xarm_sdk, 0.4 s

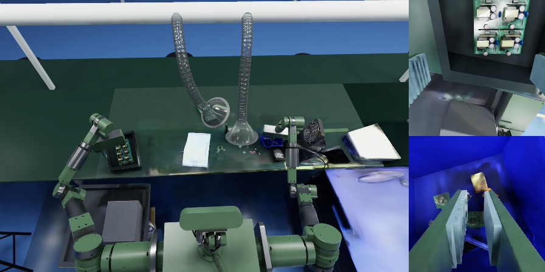R 679 -423 32, 33 -7 -94, -21 -98 0, 14. L 551 459 121, 0 0 -100, 30 -95 0, 86. Camera -141 33 1258, 57 -4 -82, -4 -100 1
right.set_servo_cartesian([679.1, -422.5, 31.7, -179.8, -19.4, -11.9])
right.set_gripper_position(143)
left.set_servo_cartesian([550.8, 459.1, 121.4, 179.8, 0.1, 17.7])
left.set_gripper_position(849)

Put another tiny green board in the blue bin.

right.set_gripper_position(292)
